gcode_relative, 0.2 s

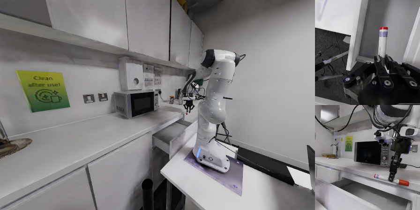R 288 -345 22, -8 18 -98, 98 20 -4, 18. Camera -139 627 353, 67 -70 -24, -72 -69 0

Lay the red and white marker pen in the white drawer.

G91 G1 X-3.6 Y10.6 Z-35.1 A0.6 B-1.5 C7.6 S0.1
